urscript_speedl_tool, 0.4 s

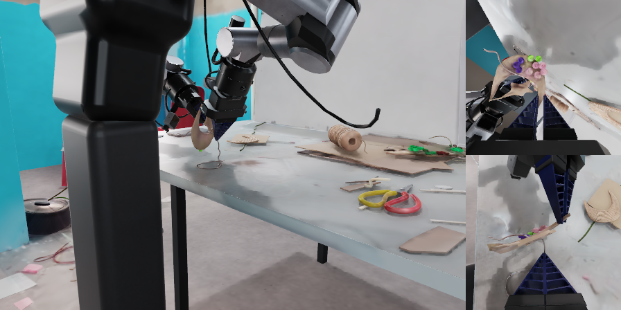R -44 189 1057, -31 82 48, 84 0 54, 2. L -55 171 1134, 52 52 -67, 33 60 73, 12. Camera 248, 0 22 98, 100 0 0

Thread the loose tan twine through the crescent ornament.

speedl(in_tool([0.025, -0.005, 0.003, 0.00, 0.00, 0.00]), a=5) # right
rq_move(255) # right
speedl(in_tool([0.000, -0.001, 0.001, 0.00, 0.00, 0.00]), a=5) # left
rq_move(255) # left
